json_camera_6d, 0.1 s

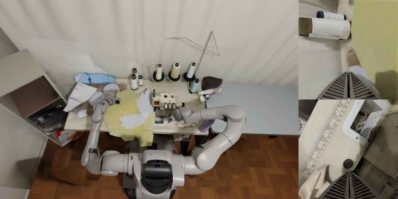R 218 157 1422, 0 22 98, -46 -87 19, 0. L -291 -75 1476, 15 -41 90, -12 89 43, 1. Camera 1324, 2 -52 -85
{"right": {"position": [0.218, 0.157, 1.422], "rotation": [-0.887, 0.452, -0.100, -0.463, -0.866, 0.191], "gripper": 0.000}, "left": {"position": [-0.291, -0.075, 1.476], "rotation": [0.982, 0.171, -0.084, -0.119, 0.895, 0.431], "gripper": 0.001}}

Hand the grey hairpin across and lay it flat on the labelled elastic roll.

{"right": {"position": [0.217, 0.155, 1.422], "rotation": [-0.885, 0.454, -0.104, -0.466, -0.866, 0.182], "gripper": 0.000}, "left": {"position": [-0.303, -0.083, 1.492], "rotation": [0.985, 0.161, -0.068, -0.117, 0.895, 0.430], "gripper": 0.000}}
